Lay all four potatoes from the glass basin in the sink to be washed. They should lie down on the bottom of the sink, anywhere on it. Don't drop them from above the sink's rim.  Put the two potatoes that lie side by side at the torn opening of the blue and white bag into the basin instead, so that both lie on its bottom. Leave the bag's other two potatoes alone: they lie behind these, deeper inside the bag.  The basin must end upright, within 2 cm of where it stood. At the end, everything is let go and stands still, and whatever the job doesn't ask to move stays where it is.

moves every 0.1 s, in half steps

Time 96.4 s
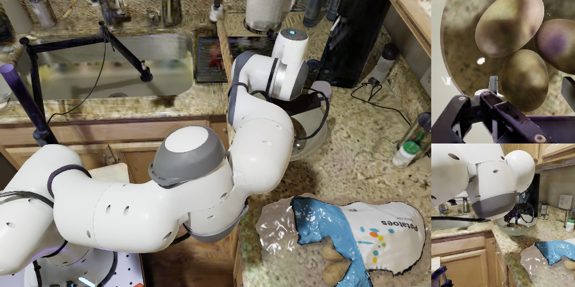C553 R546706422499600501408499462073e493619316

R504520507
R504520507
R504516507
R504510507
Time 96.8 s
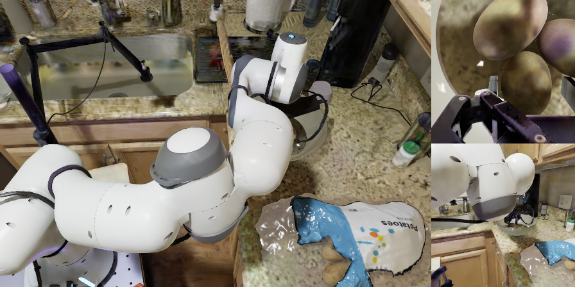C553 R545709422499600501408499462073e493620316

R504506507
R504502507
R503502506
R504500504
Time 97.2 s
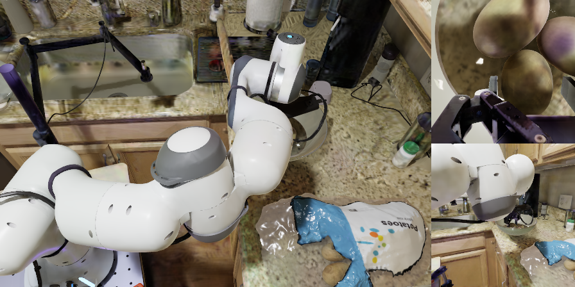C553 R545709423500600501408500461073e493621317

R504500502
R506500500
R504500499
hold
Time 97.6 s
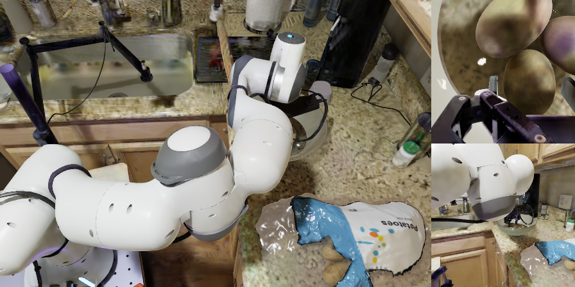C553 R546709423500600500408500461073e493621317

hold
hold
hold
R499500499499500501460
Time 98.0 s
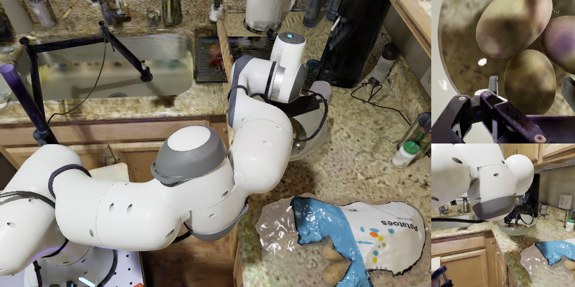C553 R546709423500600500408500462071e493621317

R499500499499500501460
R499500499499500501460
R499500499499500501460
R499500499499500501460
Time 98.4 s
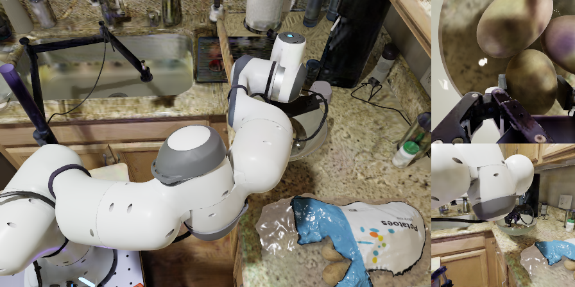C553 R546709423500600500408500462055e493621318

R499500499499500501460
R499500499499500501460
hold
hold
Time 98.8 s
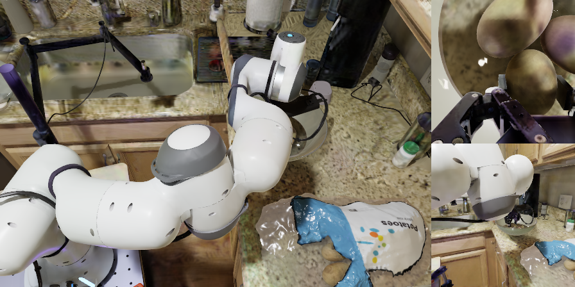C553 R546709423500600500408500462055e493621318

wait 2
R494464500503504503490
R493430501507508505490
R477390510512520511490
R461362513518530517490
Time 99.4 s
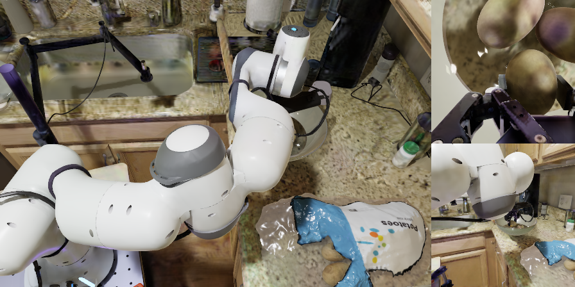C553 R545702425497600504405498467055e493619317

R447364518520536519490
R437376519522540521490
R422400524520542522490
R412418528519542524490
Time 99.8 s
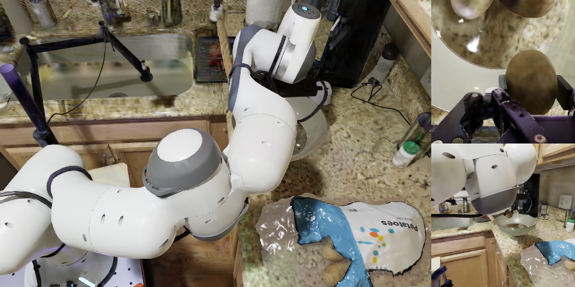C553 R537685431487598516401489487055e492616313

R409436536519540524490
R410448543520540522490
R429462534518532517490
R427470536518532517490
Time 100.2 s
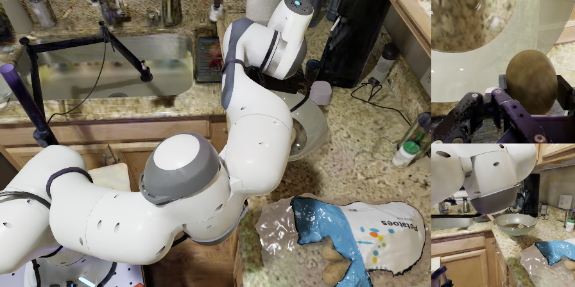C553 R527679437481595525402479504055e492615310

R423474540520532519490
R432476535519528518490
R424482538520528519490
R421486544522532521490
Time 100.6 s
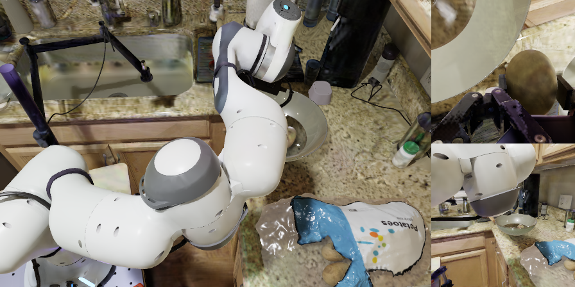C553 R518678444478592533406471517055e492616309

R427486539520528519490
R424494541520530519490e503530468
R424500544520532519490e503532470
R433502542520530517490
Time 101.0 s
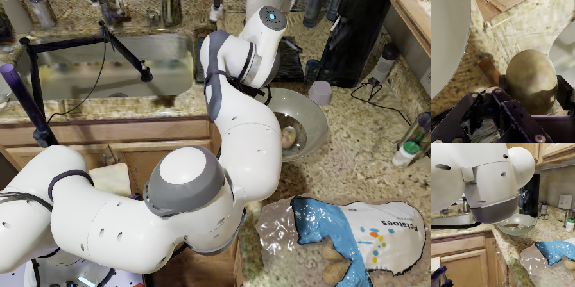C553 R507679451474587542413460529055e493619308

R431508546519530515490
R431510549519532515490
R437508546519532512490
R434510552519532512490
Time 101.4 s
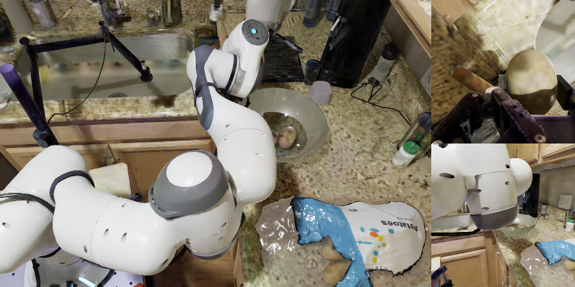C553 R498683458475582552422451539055e493623308

R429510556518534514490
R434508552516532512490
R431508554518530514490
R431508554518530517490
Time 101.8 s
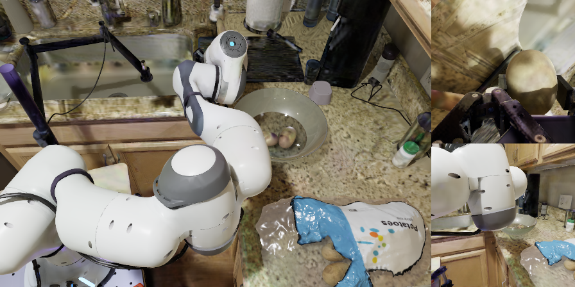C553 R488687467478577560433443547055e494625312

R434508552516530515490
R433510554516528518490
R435510556515528519490
R438510556513526521490
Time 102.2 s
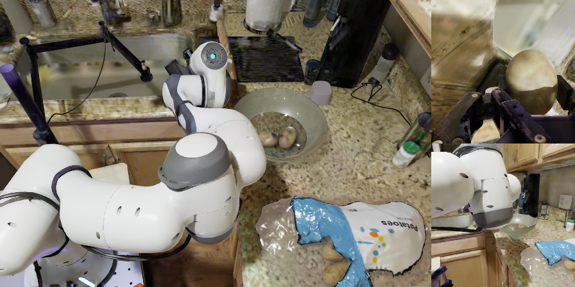C553 R478693475479571567447434553055e494627320

R444510564512524519490
R450510570510524520490
R452510575510524520490
R466500560508518515490
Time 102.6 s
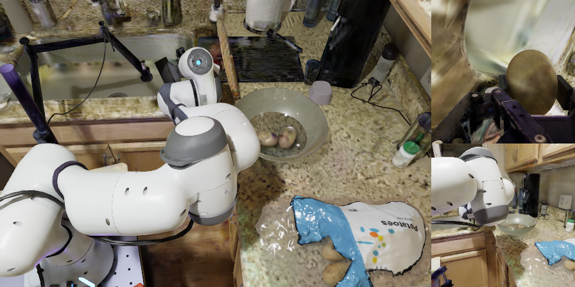C553 R469698484479568571460428557055e493629330

R461498562508516515490
R458498564506516516490
R451500571506518519490
R459498559508512515490
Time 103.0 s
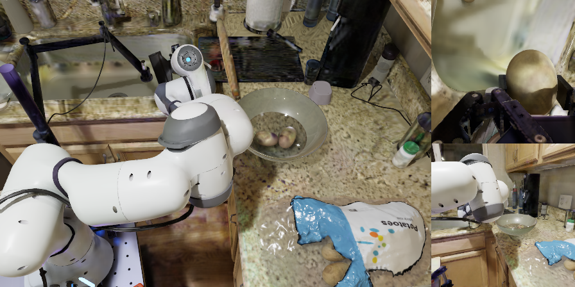C553 R463701493481567572470427561055e491630340

R450494561509512516490
R446490565510514518490
R441488566509514519490
R449486557509512516490e477510553
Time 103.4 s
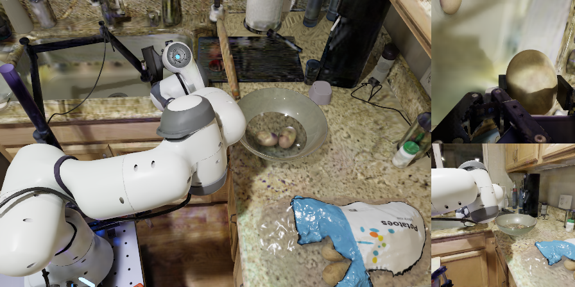C553 R455703501481566573479425562055e489634348

R453482550511508515490e479506548
R461478543512506513490
R467478535514506512490
R470478530512504511490
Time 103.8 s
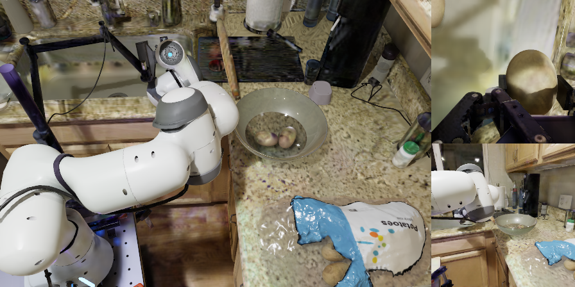C553 R450702507481564575484423562055e486635354

R472480523512504511490e487500522
R475480520509502510490e489496521
R476480516509502510490
R478478514510502508490
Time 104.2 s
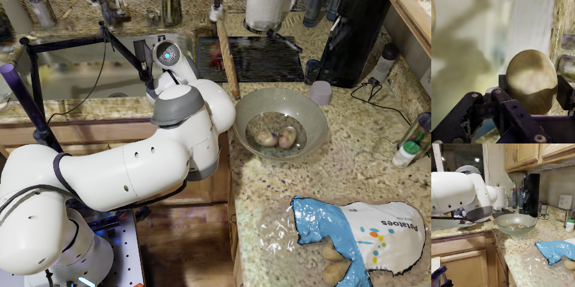C553 R446702510480561576488421560055e484636358

R478478514510502508490
R478478514510500508490e491492516
R482480510510500508490e492492512
R487482506508500506490
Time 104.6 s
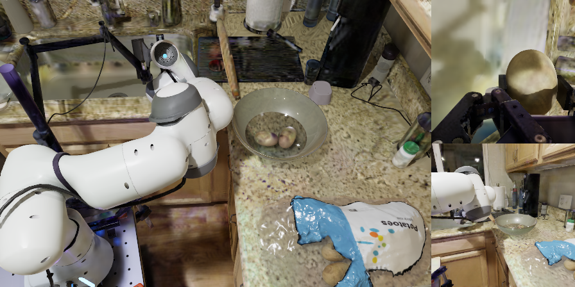C553 R444702512480560578491420559055e483636359

R491482502507500505490
R492480500505498503490
R493478498505498503490
R492478500505498503490
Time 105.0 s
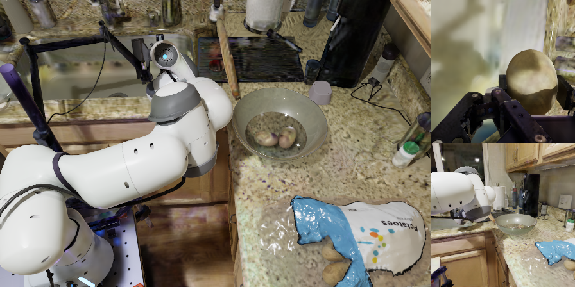C553 R444701512479558578492419558055e483636360

R493484498
R497488497
R500492497
R500496497
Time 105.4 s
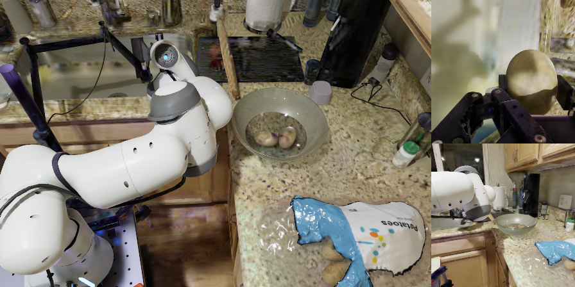C553 R444700512478557579492418557055e482636360

hold
hold
R497502497
R497502497
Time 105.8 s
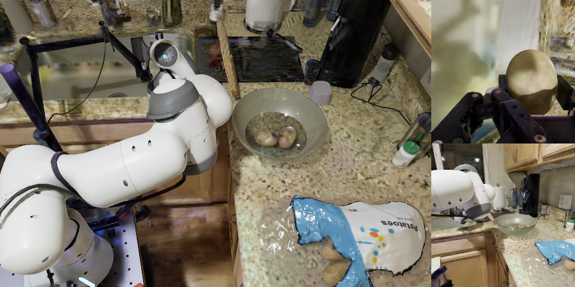C553 R444700512479557579492418557055e482634360

R499502496
R499502496
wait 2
R503504500e500504500
R512518508495506497490e497508505
R525540518488512495490e491516516
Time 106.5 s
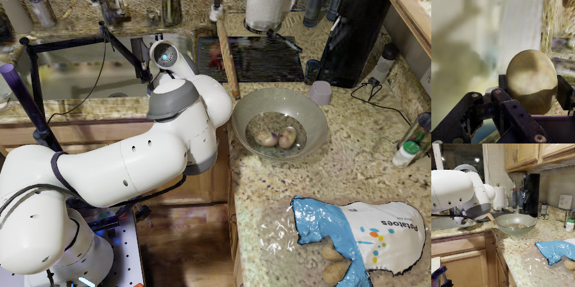C553 R444701512479558578492419558055e482635361

R539568532476518492490e480524529
R550594541468526488490e469536544
R554618545459530491490e457548557
R552638540452534492490e447562567
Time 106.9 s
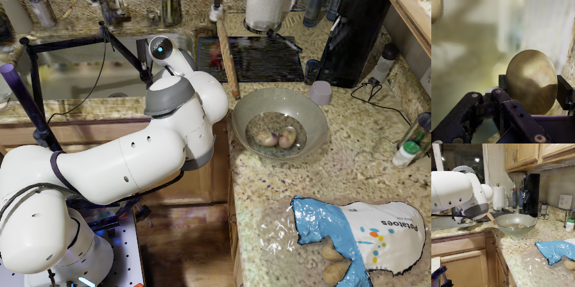C553 R452713515494571570493430571055e479636365

R548656524446536494490e440572570
R542670502439536495490e432580571
R534678478436536498490e427584568
R521678452433534501490e423586564
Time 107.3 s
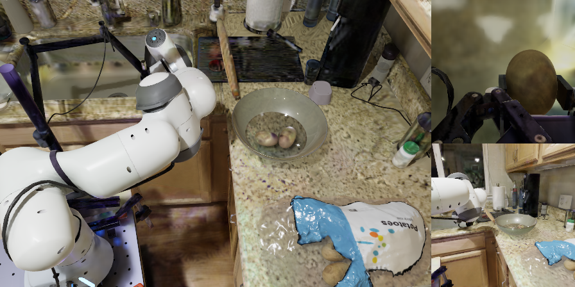C553 R461733514512588546504453588055e471642374

R508674428430530503490e420584558
R495664411430528506490e421582552
R483650397432524508490e421580547
R472634394436520509490e426574540
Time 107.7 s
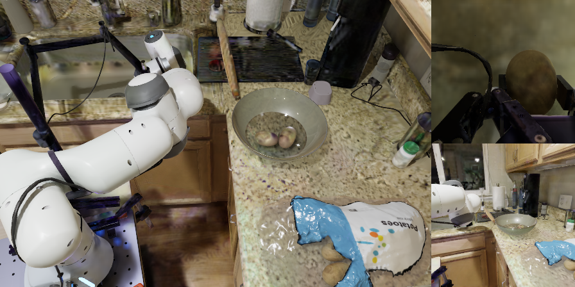C553 R464752503521597515519481596055e462649381

R465616395441514512490e432568532
R464598406451510514490e443560524
R464578424462506515490e455550516
R468562443472502517490e470540508
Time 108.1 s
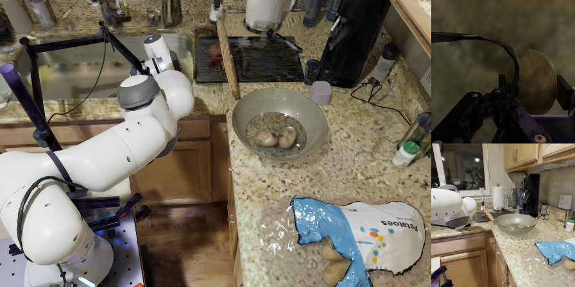C553 R463760494523597497527497596055e456653384

R468550456478498517490
R469544463481496517490
R468542464483496518490
R465542464483496518490
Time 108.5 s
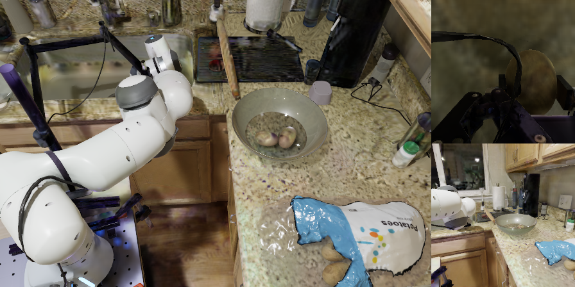C553 R463761493522597494528499596055e455654385

R464544463485496516490
R470540470488496514490
R480530481492496510490
R491514490494496505490
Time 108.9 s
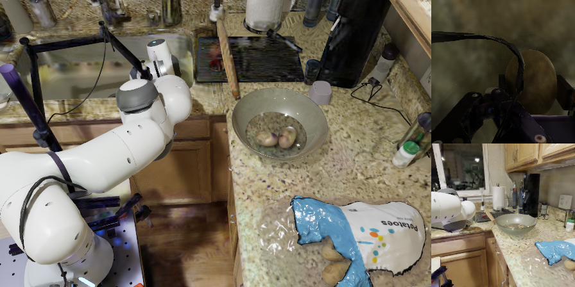C553 R459767489516598489526507596055e454657385

hold
R503492503
R504490504
R503494503
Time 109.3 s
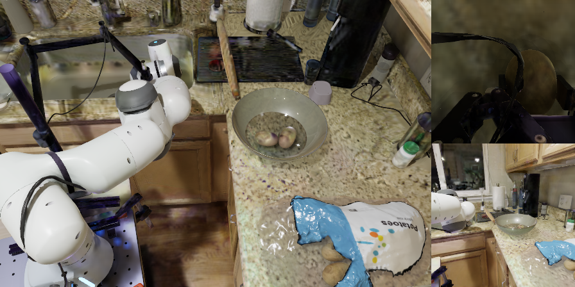C553 R459767489515598488526508596055e453658385

R503496500
R501496499
R503498497
R503496497
R503496497
R503496497
R501498499
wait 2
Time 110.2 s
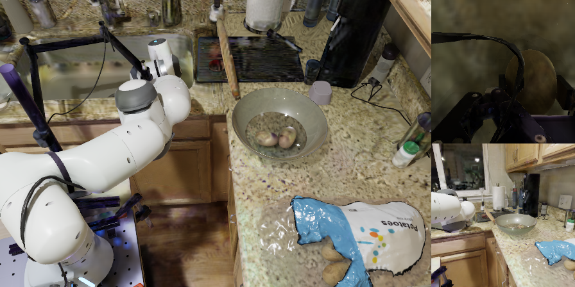C553 R459766489516598488525508596055e453657385

hold
R493486525514498504523
R487474555528498510523
R489474556528498510523
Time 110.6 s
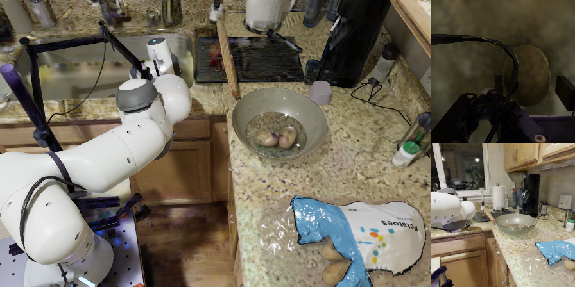C553 R458764493515599493524503597067e454656385

R486462569537500515516e535474485
R481452581546500518506e541470482
R481438590551498521500
R484424587553498520500
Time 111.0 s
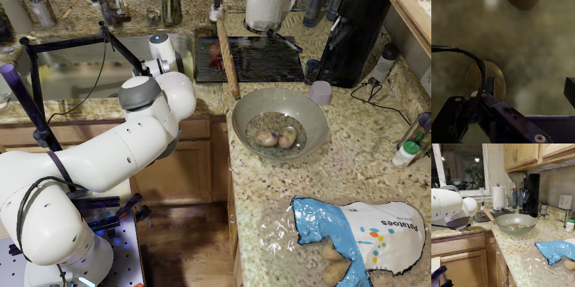C553 R456757505507599515523484596078e458653383

R484414578556498520500
R482408573556498520500e551468467
R484400563558498520500e554464465
R487392552557496519500
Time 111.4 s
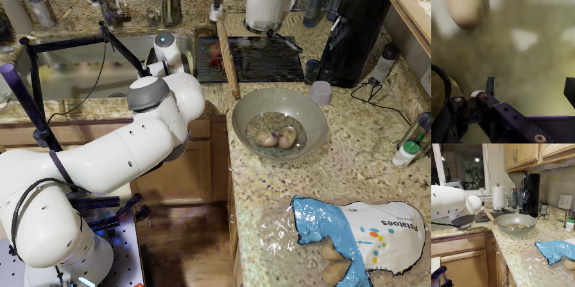C553 R455744517498591542523460589078e464650379

R491382532556496517500
R495374518556494517500
R505364488556490514500
R512354460552488513500e578434419
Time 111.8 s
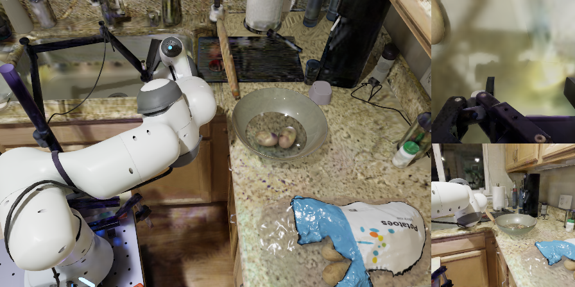C553 R455727521489576564525440576078e473645371

R522356426542486511500e583414404
R532360401531486504500
R540370380518488500500
R541376369511490498500
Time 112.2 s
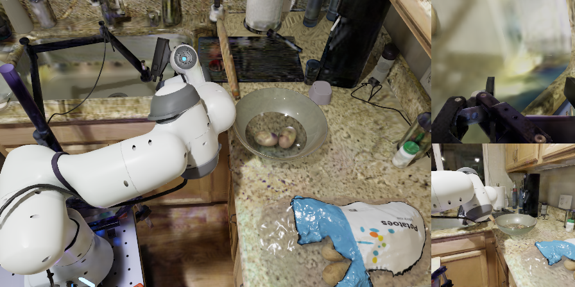C553 R462712511484566573525431568078e483637359

R533394379506490495500
R526406394503492495500
R519412410502492496500
R506424441503492495500e515450427
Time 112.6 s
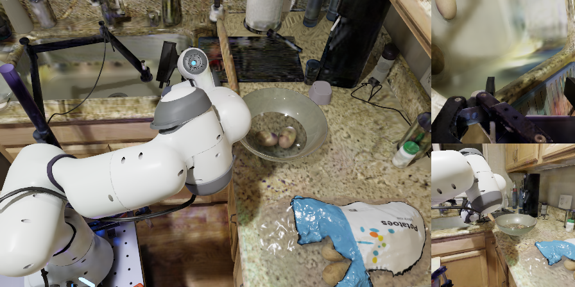C553 R471703491484567572522431569078e490623342

R513426448502492493500
R521426449499494493500
R534422445499494493500
R531424456502494493500
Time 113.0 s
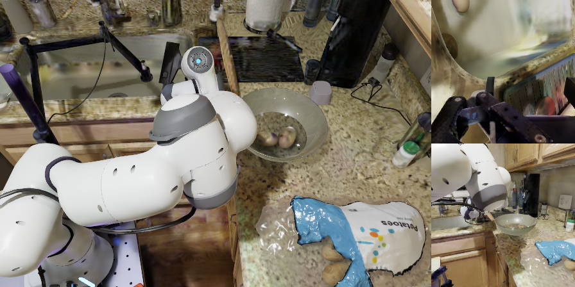C553 R476698482485570569521434572078e491618332

R538424452499494490500
R542424451498496489500
R549422450495496488500
R542424463498496489500
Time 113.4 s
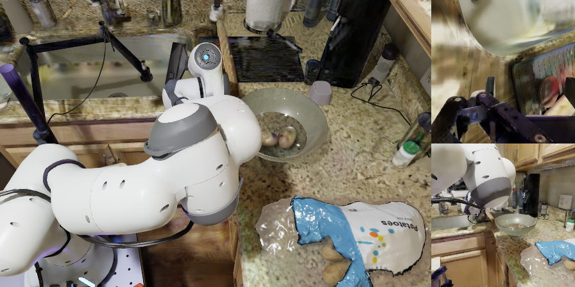C553 R483694472486575565519438576078e491614322

R546424461495494488500
R552424459491494487500
R559420455488494487500
R553424466494494487500
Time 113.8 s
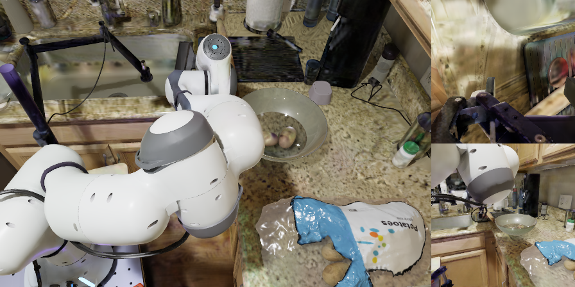C553 R490691463488581557517445582078e490610315

R554422465494494487500
R557424459492492488500
R565422455489492488500
R558424466492492488500
